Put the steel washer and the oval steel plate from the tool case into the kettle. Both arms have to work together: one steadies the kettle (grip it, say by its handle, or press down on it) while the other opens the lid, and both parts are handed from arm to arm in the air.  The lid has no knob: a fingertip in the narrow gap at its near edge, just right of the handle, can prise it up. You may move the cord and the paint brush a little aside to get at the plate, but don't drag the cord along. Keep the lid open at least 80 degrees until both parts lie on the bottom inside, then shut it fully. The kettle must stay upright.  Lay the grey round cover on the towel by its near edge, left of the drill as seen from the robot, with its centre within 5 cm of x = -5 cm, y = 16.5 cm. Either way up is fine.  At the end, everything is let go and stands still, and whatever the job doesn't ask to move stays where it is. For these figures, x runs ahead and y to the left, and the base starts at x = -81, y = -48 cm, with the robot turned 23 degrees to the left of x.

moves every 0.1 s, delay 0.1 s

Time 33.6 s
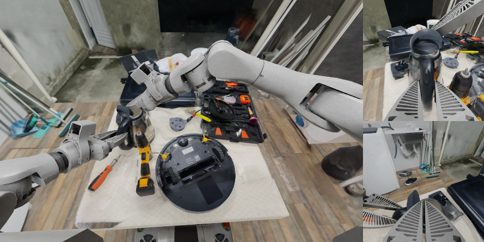C550 R446606358426562527536502593002e583566306 L438628343528557577594498467034e407577192 E500549

R535484512500499499500 L500500500500500500514
R546484517500499498500 L500500500500500500508
R558488523501499496506 L499496497500500500533
R564492527501498495506 L498492494500500500526
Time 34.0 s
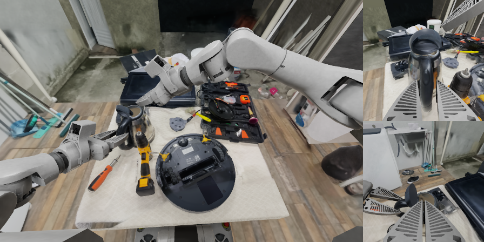C550 R461601361427564523533504594004e593560305 L438627343528557577594499467053e407576191 E500549

R569497529501497494507 L497485487500500500517
R572501530500497493505e529481488 L495481480499500500505
R572501530500497494507e525483488 L493473475
R571501529500497494505 L491468473499501500500
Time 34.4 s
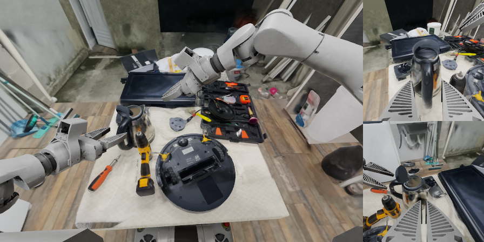C550 R488602369431571517526503596011e604552301 L435617337528556578594499467069e409573187 E500549

R571501529500497494507 L490462482501503501493
R571498529500496494505 L489457491503505502493
R571501527500498494507 L487449507506508503480
R570504524501500494505 L486443518507511504485
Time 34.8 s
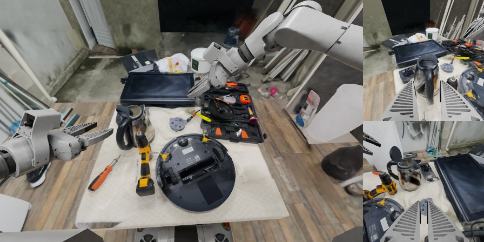C550 R515605377437577511520503598019e611547298 L430599333532553578592503461053e406569186 E500549

R569512518500503494500 L490444528508512505478e460492536
R568517513500505495500e513503484 L497446534509512506486e460489540
R568523508500508495500e516506478 L512452540510513507488
R568530503499510495500 L523457544510513507500
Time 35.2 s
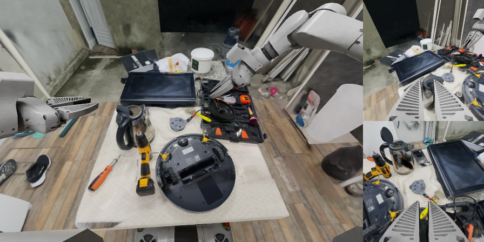C550 R541611382443581513526503596021e616546292 L429579345541547578584515447028e393566200 E500549

R569532502499511495500 L536464548510513508493
R570532502499511495500 L541468552510512509500
R570532501499510495500 L545474547509511506493
R570532501499510495500 L546479542508509503500
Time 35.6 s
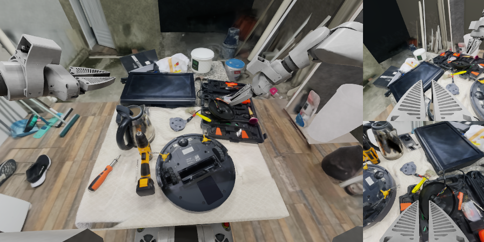C550 R566623382450585519540503592021e621548284 L446569364550543575572528436018e383562221 E500549

R567531501499510495500 L548492530505504496500
R564529501499510495500 L549501521503500491500
R555525500499508496500 L553515509501496484500
R547521500500507496500 L554522501499493480500e529555501
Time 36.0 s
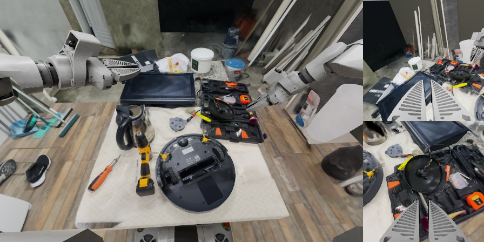C550 R590634382458588523552503586021e624549279 L467572373555534576574522436015e384567233 E500549

R527512500500504498500 L557527496497493477500e538559492
R512505500 L555528497497492477500
R504501501 L554529497497491477500
R502501501 L553531496497491477500
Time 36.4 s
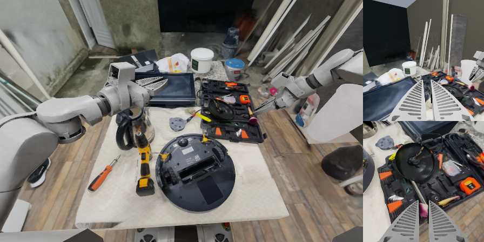C550 R596637382460588524555502584021e624550278 L491585371556520580583495444015e398586231 E500549

R502501501 L551533498497492477500
R502501500 L550534499496492477500
L548533499496491478500
L546531499496491479500
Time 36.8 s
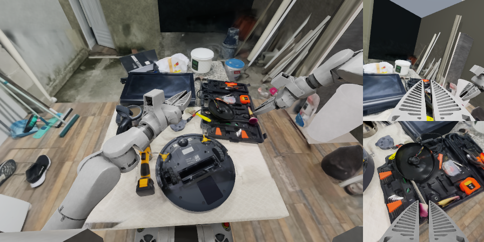C550 R596637382460588524555502584021e624550278 L513598370552507585582467453015e417599226 E500549

L538527500497493482500
L531523501497494485500
L517513501499496492500e529506496
L506503501500498497500e513502497
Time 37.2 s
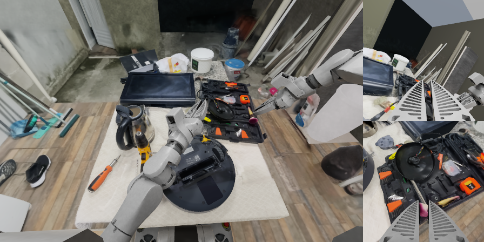C550 R596637382460588524555502584021e624550278 L525607369546500589577449461015e433604223 E500549

hold
hold
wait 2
R499504509499498497500
R498509517497497494500
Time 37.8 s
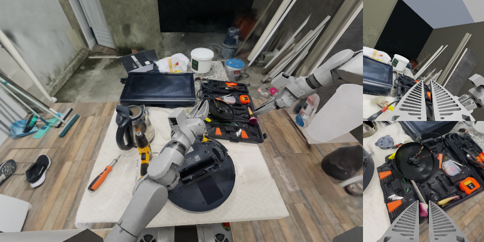C550 R598639382462589524554501584021e622550281 L525606370545500589576449461015e435604223 E500549

R493511526496496493500
R491513531495496492500
R490514530496496493500
R487513527497496495500
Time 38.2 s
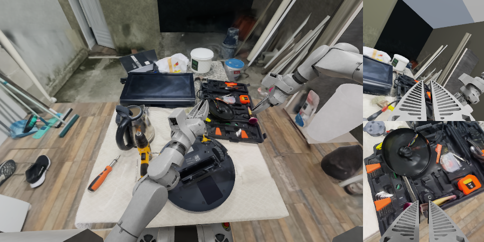C550 R597645392471595516550501587021e611553294 L525607370545500589576449461015e435604223 E500549

R491513518498497497500
R491511511
R494505505
R497502501
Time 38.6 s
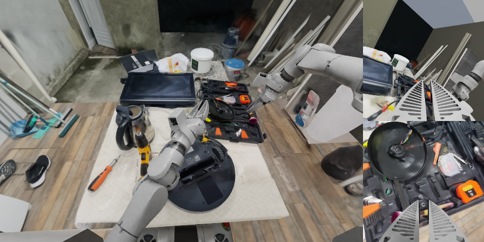C550 R595650397474595513548501588021e601555303 L525607370545500589576449461015e435604223 E500549

hold
hold
R498502500
R498505500
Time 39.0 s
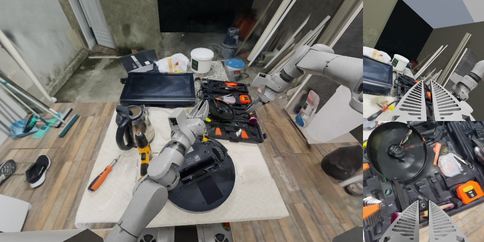C550 R595650397474595513548501588021e600555303 L525607370545500589576449461015e435604223 E500549

R498508500
R497511501
R497511501
R497510500
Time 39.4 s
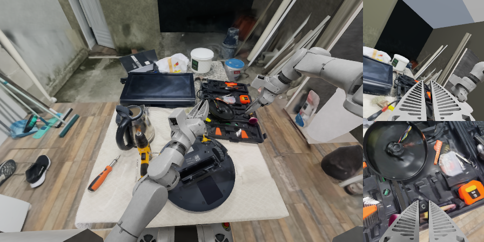C550 R595654397474596513548501588021e598557304 L525607370545500589576449461015e435604223 E500549

R498509500
R498508500
R498507501
R498507501
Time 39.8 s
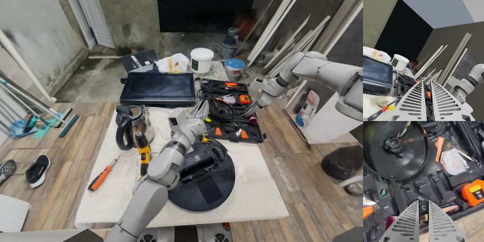C550 R594657397474596513548501588021e595558305 L525607370545500589576449461015e435604223 E500549

R498506500
R498505500
R498505500
R498504499
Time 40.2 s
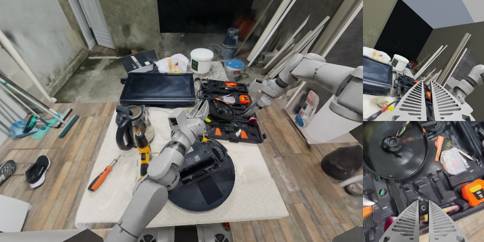C548 R598654399473595514548501588022e596555307 L528603372546499589576449460015e437601226 E500549

R499504499
R499504499
R499504499
R499504499
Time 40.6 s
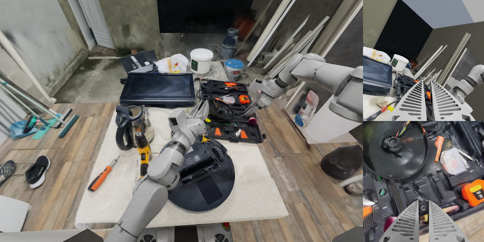C548 R597654400473595514548500588022e596556307 L528603372546499589576449460015e437601226 E500549

R499504499
R499504499
R499504499
R500504498
R501504498
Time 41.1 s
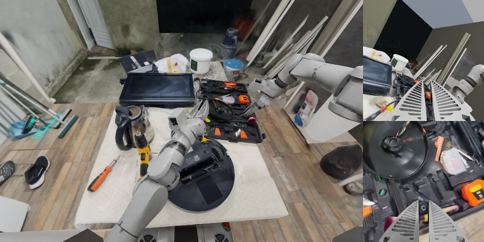C548 R597654400473595514548500588022e596556308 L528603372546499589576449460015e437601226 E500549

R501504498
R500504498
R500504499
R500504499
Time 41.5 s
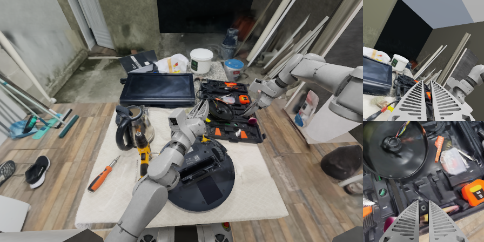C548 R597654400473595514548500588022e596556308 L528603372546499589576449460015e437601226 E500549

R499504499
R499504499
R499504499
R499503499
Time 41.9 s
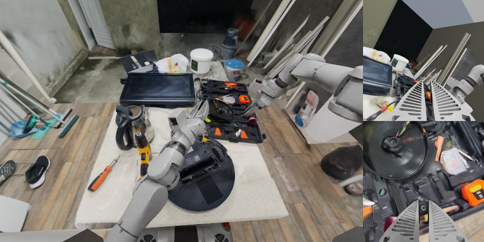C548 R597654400473595514548500588022e596556308 L528603372546499589576449460015e437601226 E500549

R499501499
R499501499499500499487 L500502501
R499502499499500499487
R500501501500500500493
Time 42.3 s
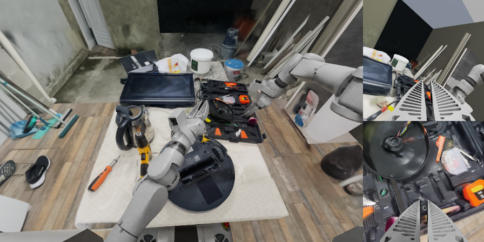C548 R597654399474596513548501588007e596555307 L528603372546500589576449460015e437601226 E500549

hold
hold
hold
R501498501
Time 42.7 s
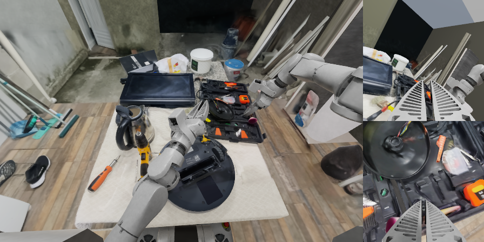C548 R597654399474596513547501588007e597555307 L528603372546500589576449460015e437601226 E500549

R500496501
R499493501
R499491502
R499491501
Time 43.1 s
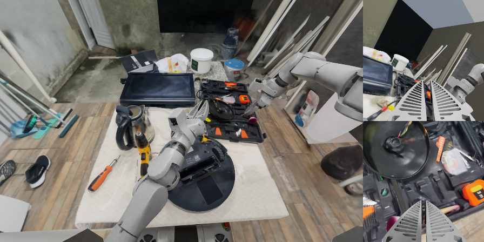C548 R597652399474596514548500588007e599555306 L528603372546500589576449460015e437601226 E500549

R498492501
R499495500
R498498500
hold
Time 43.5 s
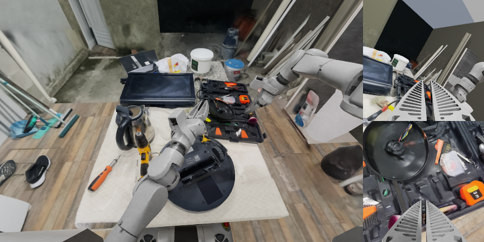C548 R597650399474596514548500588007e600554306 L528603372546500589576449460015e437601226 E500549

R498499501
hold
R498500500
R498500500
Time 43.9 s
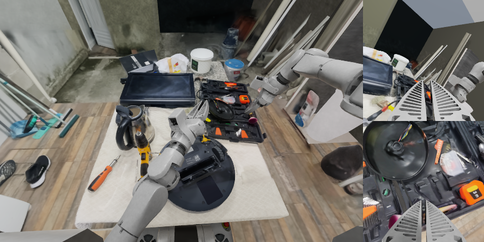C548 R597650399474596514548500588007e600553306 L528603372546500589576449460015e437601226 E500549

hold
hold
hold
R500495500
R500490500
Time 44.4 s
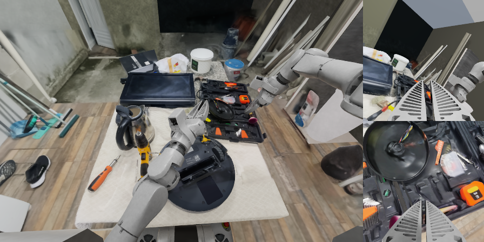C548 R597649399474596513548501588007e601553306 L528603372546500589576449460015e437601226 E500549

R500483501
R499480501
R494478499501501501500
R490478497501501503500
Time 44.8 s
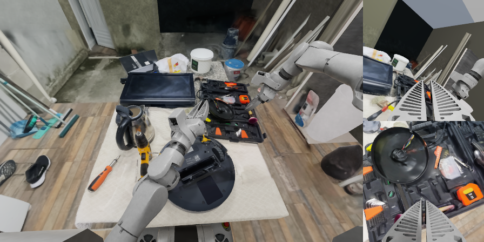C548 R595642399473595513548501588007e606550304 L528603372546500589576449460015e437601226 E500549

R484478495503501505500
R479478494504501506500e526488481
R477481491504501506500e526489479
R477479493504502506500
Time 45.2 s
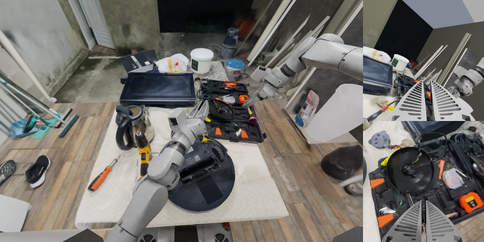C548 R586634396466592518549501587007e614546297 L528603372546500589576449460015e437601226 E500549

R475479492504502507500
R475481490504502507500
R475483489504501507500
R474483490504501507500
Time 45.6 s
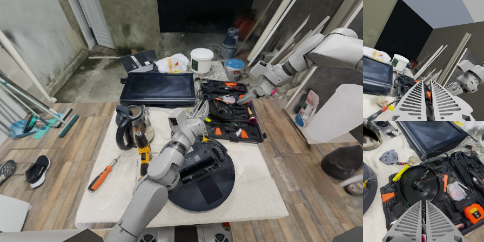C548 R575625393457587524551501586007e621544290 L528603372546500589576449460015e437601226 E500549

R474482490504502507500
R474482490504502507500
R476484490504502507500
R477485491503502507500
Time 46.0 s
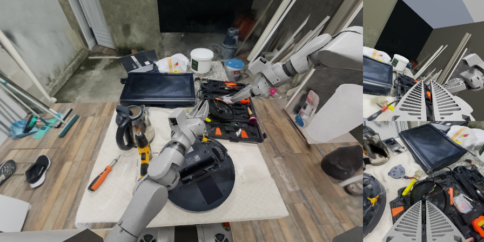C548 R563616389448580531553502585007e625543283 L528603372546500589576449460015e437601226 E500549

R480487493500504508500
R482489495497506508500
R487494498493509508500
R489496501491511509500
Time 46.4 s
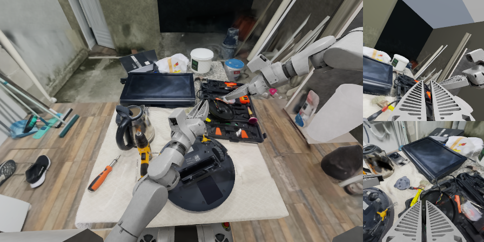C548 R555611387442575532559512580007e627543281 L528603372546500589576449460015e437601226 E500549

R492498503490512510500e494510508
R493499503489512510500e493511509
R493507499486512510500
R493503501487512510500
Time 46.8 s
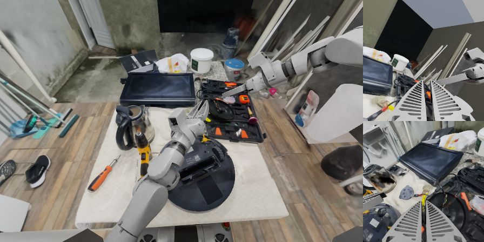C548 R552610387436570531568533565007e625546283 L528603372546500589576449460015e437601226 E500549

R493499504488512510500
R493500503488512510500
R492499503488512510500
R493500503489512509500
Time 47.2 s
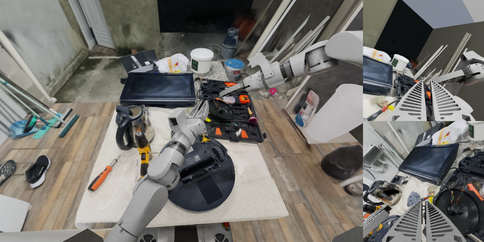C548 R548608388431566531571553546007e623547285 L528603372546500589576449460015e437601226 E500549

R493500503489512509500
R494500502488512510500
R494500503488511510500 L500501501
R494501503488512510500 L501501503
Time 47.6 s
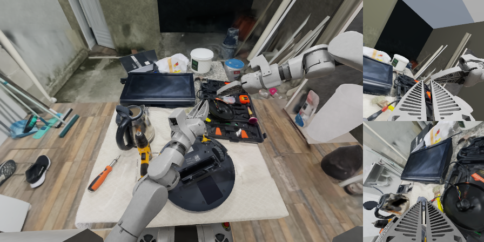C548 R545607389427560532568569524007e622549286 L528603372546500589576449460015e437601227 E500549

R493500503488512510500 L503500507
R495501504488512509500 L505500510
R496501505488512509500 L508502513
R494503504488513509500 L509503515
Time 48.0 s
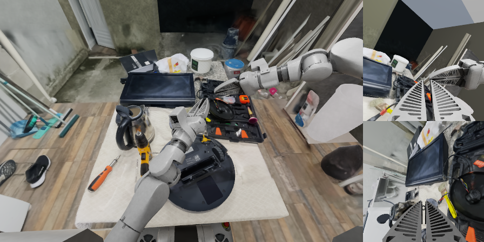C548 R541604390424555534559581501007e622552285 L530602376546499589576449460015e439602230 E500549

R495503504489513509500e502511490 L509503517
R496504503489512509500e502510490 L509503517
R496506501490509507500 L508503514
R498505501492508505500 L506502512
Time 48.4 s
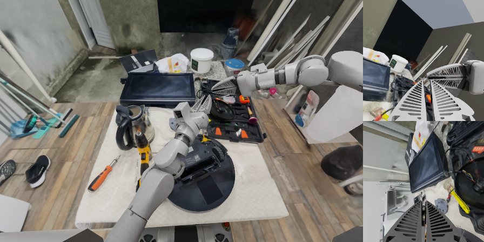C548 R538604391423550539547586480007e622554282 L533602382546499589576449460015e442603235 E500549

R499503501496505503500 L504503507
R502506500 L502503503
R502505500 L501504500
R501504501 L501504500
